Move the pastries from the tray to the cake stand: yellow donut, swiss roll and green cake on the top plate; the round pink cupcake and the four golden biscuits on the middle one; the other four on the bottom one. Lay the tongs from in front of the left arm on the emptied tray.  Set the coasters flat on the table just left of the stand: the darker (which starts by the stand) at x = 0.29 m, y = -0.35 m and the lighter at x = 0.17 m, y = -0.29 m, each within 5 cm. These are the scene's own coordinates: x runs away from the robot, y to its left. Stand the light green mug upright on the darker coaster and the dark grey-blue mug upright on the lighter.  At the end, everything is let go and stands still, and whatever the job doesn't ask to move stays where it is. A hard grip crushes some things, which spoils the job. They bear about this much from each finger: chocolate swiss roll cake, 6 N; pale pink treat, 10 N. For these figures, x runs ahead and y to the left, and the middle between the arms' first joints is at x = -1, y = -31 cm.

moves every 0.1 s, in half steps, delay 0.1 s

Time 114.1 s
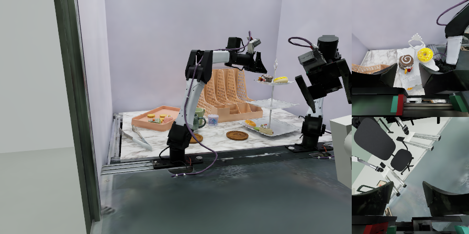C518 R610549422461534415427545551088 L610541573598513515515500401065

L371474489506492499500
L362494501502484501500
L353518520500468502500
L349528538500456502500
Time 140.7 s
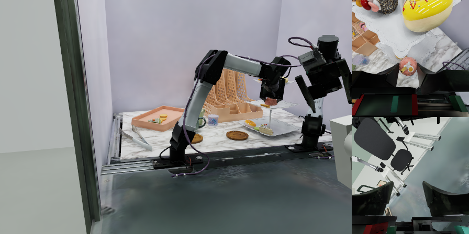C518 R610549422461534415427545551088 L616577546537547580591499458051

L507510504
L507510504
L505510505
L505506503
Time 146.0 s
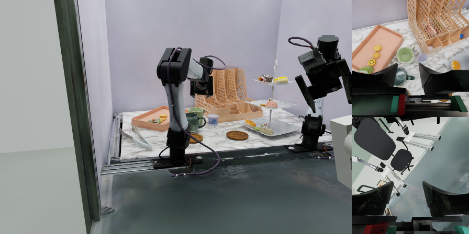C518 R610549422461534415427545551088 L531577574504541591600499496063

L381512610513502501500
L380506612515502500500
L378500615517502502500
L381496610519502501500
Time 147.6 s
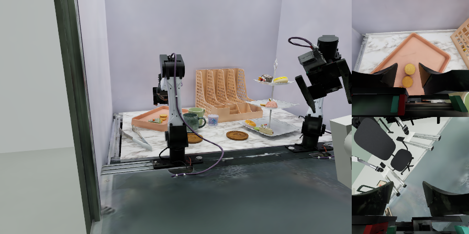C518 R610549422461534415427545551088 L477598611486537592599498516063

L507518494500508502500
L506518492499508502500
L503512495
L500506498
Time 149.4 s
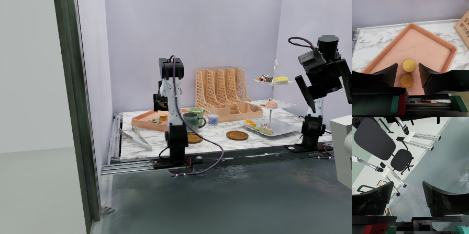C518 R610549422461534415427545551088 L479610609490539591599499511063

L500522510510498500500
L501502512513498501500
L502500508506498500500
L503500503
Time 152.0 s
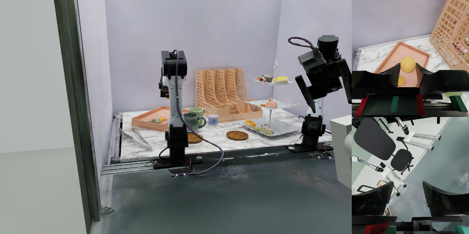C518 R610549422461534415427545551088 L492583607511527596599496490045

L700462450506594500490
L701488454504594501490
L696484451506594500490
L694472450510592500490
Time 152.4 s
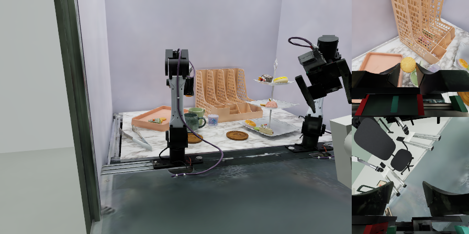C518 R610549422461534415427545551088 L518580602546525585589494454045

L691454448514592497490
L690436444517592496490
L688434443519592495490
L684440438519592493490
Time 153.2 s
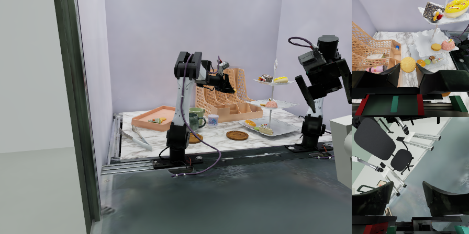C518 R610549422461534415427545551088 L580572588597516518519499402045

L623492465505534497490
L608500479504520499490
L588504490504510499490
L575506502
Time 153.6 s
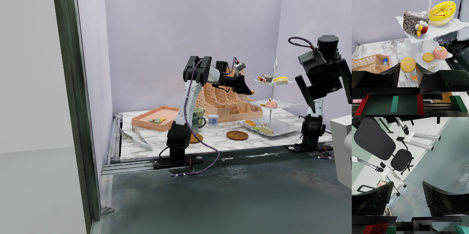C518 R610549422461534415427545551088 L602574582599514499499500400045

L555512507501498498490
L544516512
L530520511500496498490
L521520509500498500490
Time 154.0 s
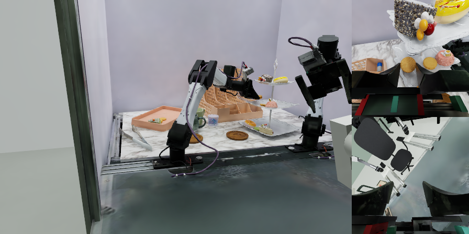C518 R610549422461534415427545551088 L611581581599516498498498400045

L512504507
L506490509
L504486507
L502486510
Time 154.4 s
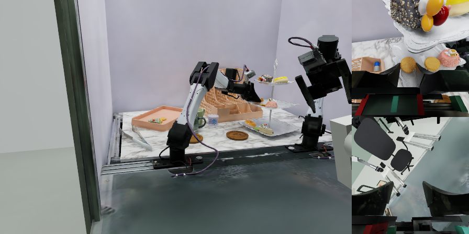C518 R610549422461534415427545551088 L613584581599517498499497400045

L502486510
L502486510
L502486508
L500486506
L499488502
L498492500
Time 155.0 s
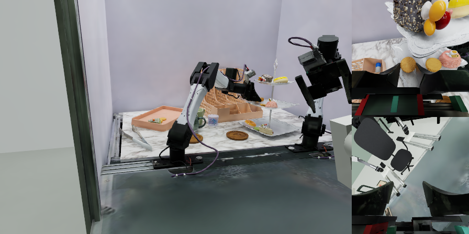C518 R610549422461534415427545551088 L614583582599516499499498400045

L496496501
hold
hold
L498498500500500500514
L498498500500500500513
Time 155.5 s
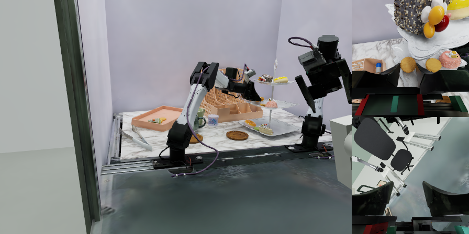C518 R610549422461534415427545551088 L614583582599516499499498400045

L498496500502500500512
hold
hold
hold
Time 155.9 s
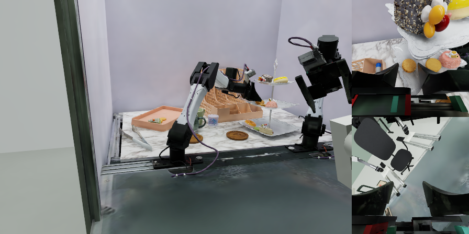C518 R610549422461534415427545551088 L614583582599516499499498400057

hold
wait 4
L480454493509500494527
L461410485516500490527
L440400482516500490519
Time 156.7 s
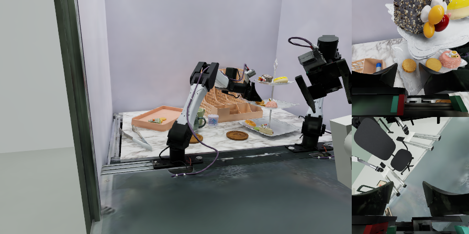C518 R610549422461534415427545551088 L614583582599516499499498400064

L424396486514500490500
L401420492511500495500
L385458494
L361496489494496508500
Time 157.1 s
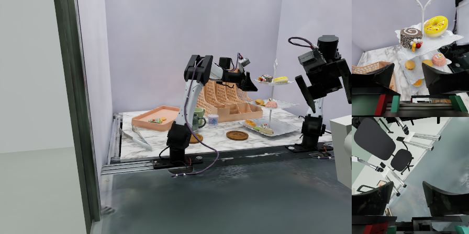C518 R610549422461534415427545551088 L605566581599511501500507400084

L344510487487490514500
L327522485481476521500
L320528481476464527500
L315544478471456532500
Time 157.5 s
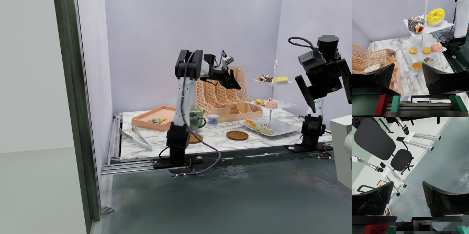C518 R610549422461534415427545551088 L579564582598517511510505401084

L312560481466450535500
L309574488464446538500
L307586486460444539500
L304584491460444539500
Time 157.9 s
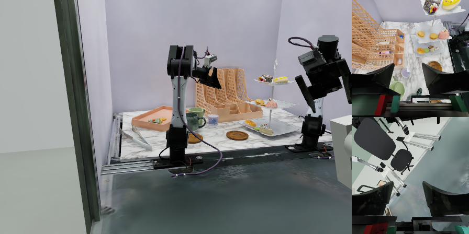C518 R610549422461534415427545551088 L554564582591529530531500405084

L305574493462444538500
L302582492460446537500
L302586492458446537500
L302572490462446536500
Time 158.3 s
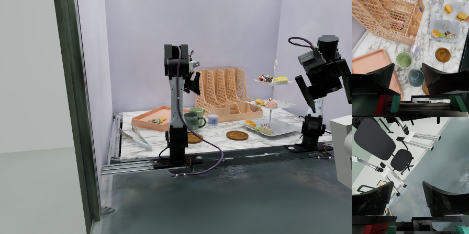C518 R610549422461534415427545551088 L520575582569552550561493421084

L301568488462446536500
L308564482463448534500
L312556481467450533500
L341568474466456527500
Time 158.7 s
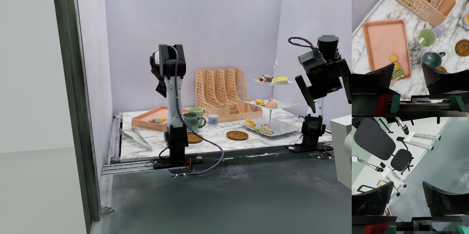C518 R610549422461534415427545551088 L490581582544569557582496443084

L367582469466462521500
L413598472470474514500
L444604481478484510500
L472592486485492506500
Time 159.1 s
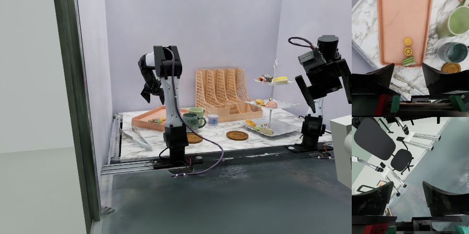C518 R610549422461534415427545551088 L470588579525580555591500459084

L485580491490496502500
L489558497494496500500
L489540499
L491534498496498499500
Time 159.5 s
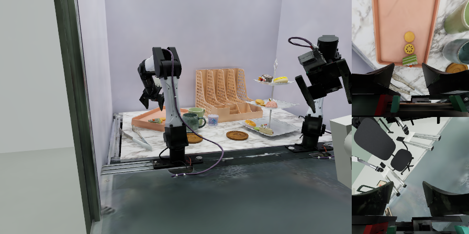C518 R610549422461534415427545551088 L469595578522582553592501460084

L494536493493498498500
L494536491491498498500
L496536491491496498500
L496534491491498498500
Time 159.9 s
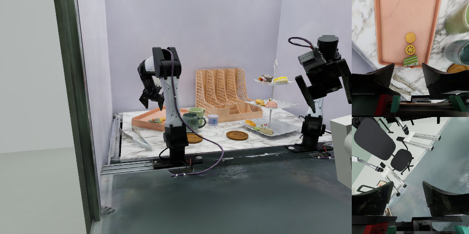C518 R610549422461534415427545551088 L468596578522581554592501460084

L498524490493498498500
L497508497
hold
L502496500
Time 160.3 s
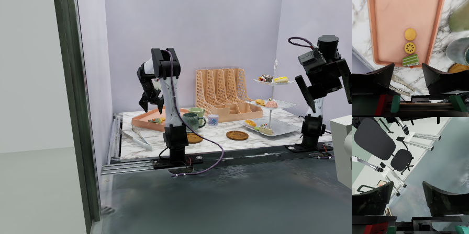C518 R610549422461534415427545551088 L468600577522583551592499461084

L502496501
L502496501
L502496501
L502496501
L502496501
L502496501
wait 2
L508510500
L514524499
L514550499
L512568497
L509566504
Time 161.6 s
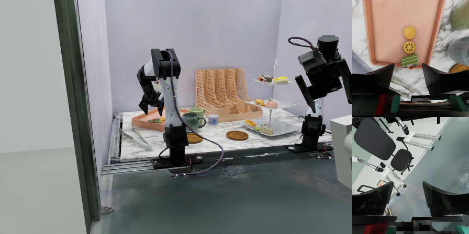C518 R610549422461534415427545551088 L468604576523584550592498462084

L507560511
L504548516
L505540513
L505526511
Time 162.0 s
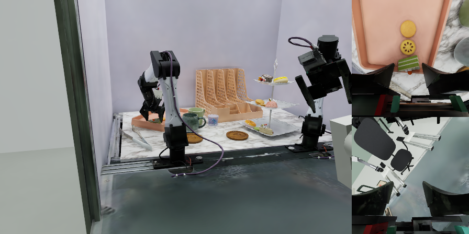C518 R610549422461534415427545551088 L468612576522583550592498462084

L506516507
L507512504
L509512502
L510514500
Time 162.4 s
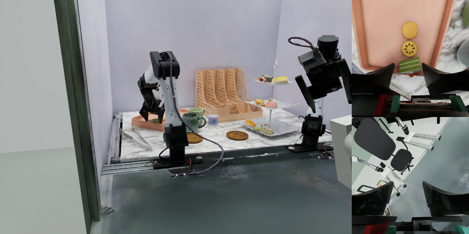C518 R610549422461534415427545551088 L468613577522583552592500462084

L510514500
L510514498
L506510499
L502504500
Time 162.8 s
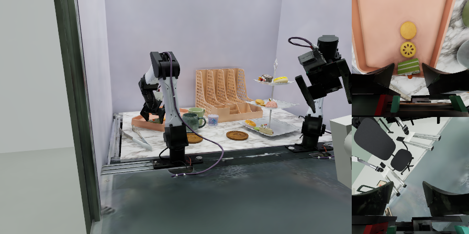C518 R610549422461534415427545551088 L469615577522583551592499461084

hold
hold
hold
L500498500502500500460
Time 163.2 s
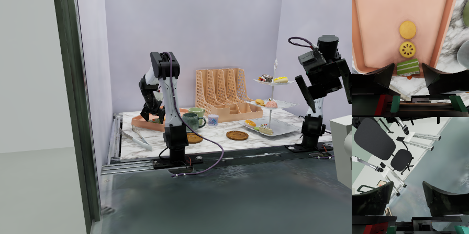C518 R610549422461534415427545551088 L469615577522583551592499462084

L500498500502500500460
L500498500502500500468
L500498500500500500479
L500498500500500500479
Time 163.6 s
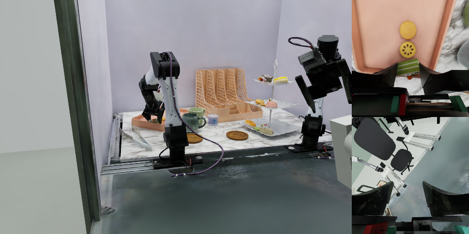C518 R610549422461534415427545551088 L469615577522583551592499462062

L500498500500500500479
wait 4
L494438510512500505490
L491380521523500509490
L498346517523502509490
L505320513523502509490
L543350491517508502490
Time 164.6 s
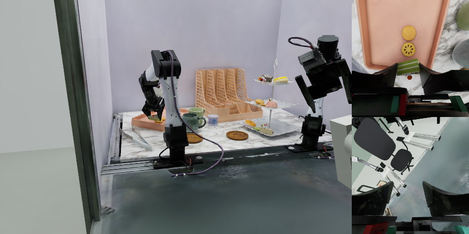C518 R610549422461534415427545551088 L469606578520581555592503462062

L585400462504514493490
L632432444500522485490
L658440440501526481490
L670434439505528478490
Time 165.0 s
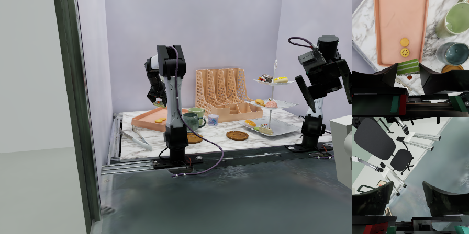C518 R610549422461534415427545551088 L480589576524577559590506456062

L672422445509528477490
L668404456515528478490
L665394461517528477490
L665398459515526478490
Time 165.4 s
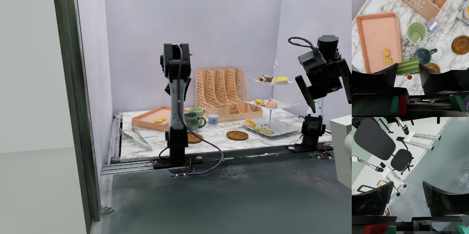C518 R610549422461534415427545551088 L503579570537573558583503444062

L663400457513526478490
L662408464511524479490
L660414472509522479490
L654410474512520481490
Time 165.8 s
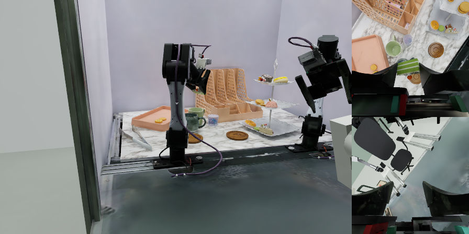C518 R610549422461534415427545551088 L533568562555566552570497429062

L653400476516518482490
L651392479518518481490
L654392482520516481490
L652392483520516481490
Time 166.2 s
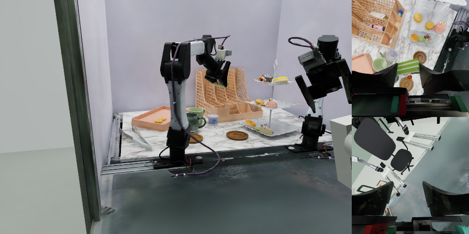C518 R610549422461534415427545551088 L558557555567559544558495419062

L652394483520516481490
L651394487519516479490
L650396489519514479490
L640420506518510481490
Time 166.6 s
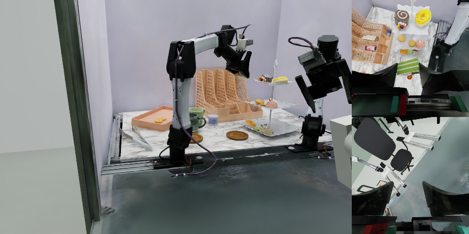C518 R610549422461534415427545551088 L583545549577551538546496411062

L633440522515506484490
L615468539512500489490
L601482551508496492490
L582494548507494494490
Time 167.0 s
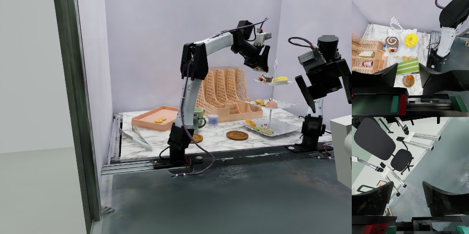C518 R610549422461534415427545551088 L604540551582546534540498408062

L568498541507494494490
L551516531503494497490
L539530523502496500490
L530524519
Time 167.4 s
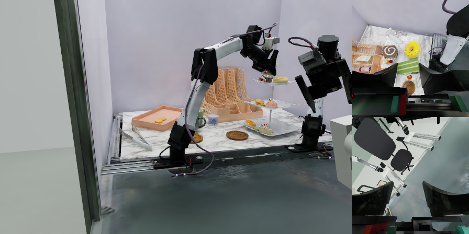C518 R610549422461534415427545551088 L615546556581547535540498409062

L528510520505496495490
L521498517507496494490
L518492514507496494490
L514492513507498494490
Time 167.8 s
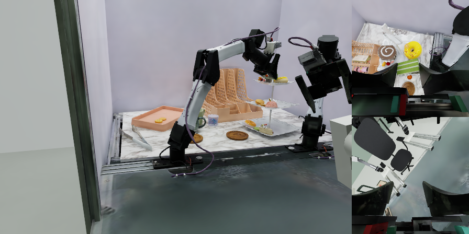C518 R610549422461534415427545551088 L617550557580549535541497409062

L513488511507498494490
L511486512507498494490
L511486510507498494490
L509488510505498495490
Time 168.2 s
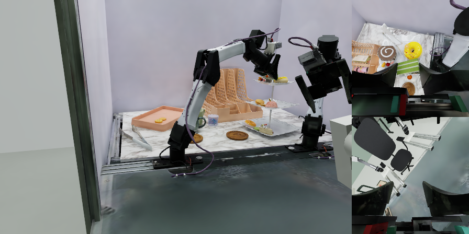C518 R610549422461534415427545551088 L618550558580548535541498409062

L508488506505498495490
L505490505
L502494501
hold
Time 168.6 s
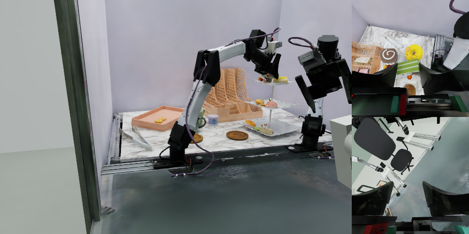C518 R610549422461534415427545551088 L619549559581546537542499409062

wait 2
L498502499
L498502499
L498502499
L498502499
L498502499
L498502499
hold
L498502499499500502514
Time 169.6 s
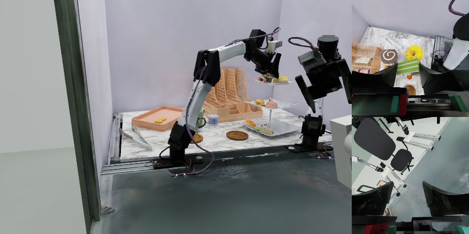C518 R610549422461534415427545551088 L619548559581545537542499409062

L498502499499500502511
L498502499499500502510
hold
hold
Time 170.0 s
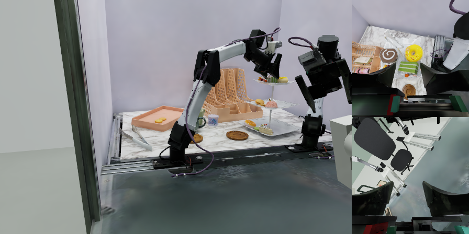C518 R610549422461534415427545551088 L619549559581546537542499409073

L500496500
L502494501
L502494501
L502496501
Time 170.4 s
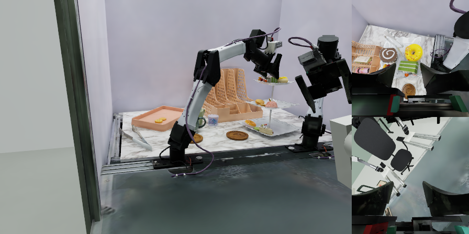C518 R610549422461534415427545551088 L619549559581546537542499409073

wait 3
L471456483506502492500
L441408463513502484500
L422400453513502484500
L412384452514502482500
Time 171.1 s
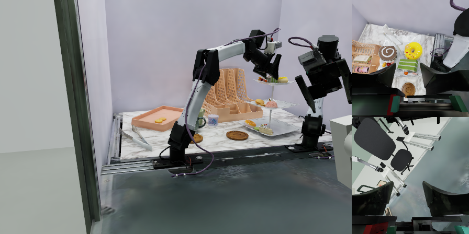C518 R610549422461534415427545551088 L616548557580547537542498409073

L402398452513502484500
L394440454508502492500
L374494474502498500500
L360522492502494501500
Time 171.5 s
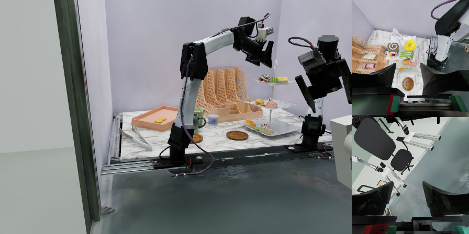C518 R610549422461534415427545551088 L602534548583540539542500409073

L348542519504488501500
L345552539508484498500
L346556553509482496500
L348560559511482495500
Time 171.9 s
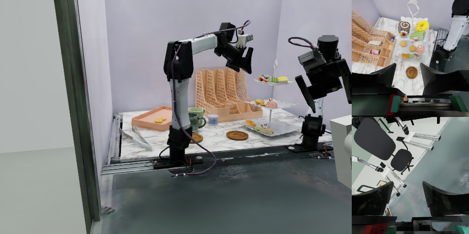C518 R610549422461534415427545551088 L578543551577544546552499414073

L349560556513484495500
L350558552513486495500
L351570556511488495500
L352584560507488496500
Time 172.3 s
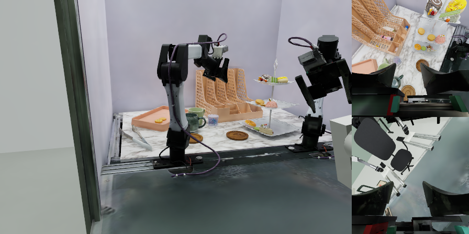C518 R610549422461534415427545551088 L552555561569544558565498424073

L352584558507490496500
L348580550509490496500
L349570548512492497500
L349568546514492497500
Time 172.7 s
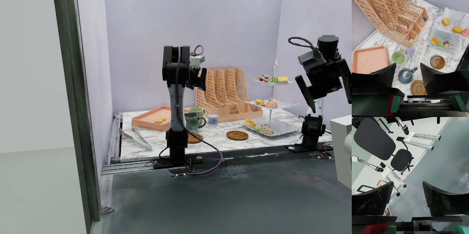C518 R610549422461534415427545551088 L525568571560544567576497435073

L348556552516492498500
L345544557520492499500
L345546555518490500500
L348546552518490500500
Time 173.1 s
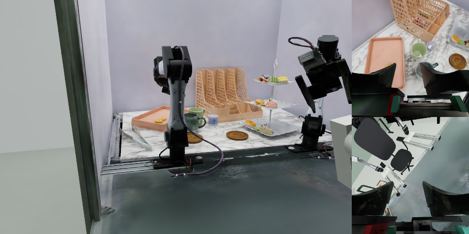C518 R610549422461534415427545551088 L498578580551541575583497445073

L369558539514492499500
L390564529512496499500
L430566517512500499500
L460562512513504501500
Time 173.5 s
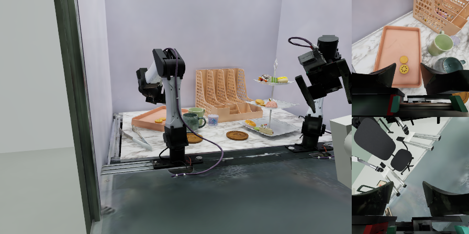C518 R610549422461534415427545551088 L477592585544540580589495454073

L483544506513508503500
L497536497511508501500
L501524487508508500500
L502516485506506499500
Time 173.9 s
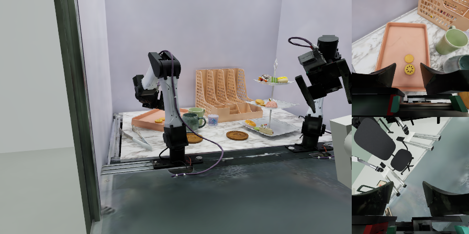C518 R610549422461534415427545551088 L473598589544538582589498454073

L502512483504506499500
L502512483
L503514481
L503514481
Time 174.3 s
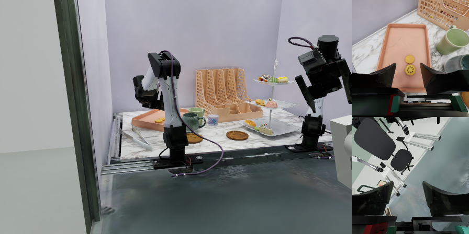C518 R610549422461534415427545551088 L473598589544537582588499453073

L504514483
L503506489
L503500495
hold
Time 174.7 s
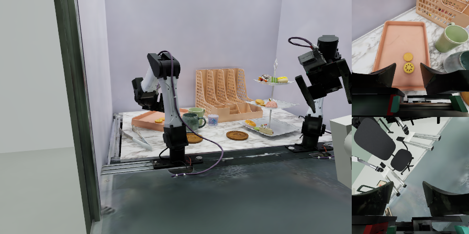C518 R610549422461534415427545551088 L473600587545537581588498452073

hold
hold
hold
L500514500500498500489
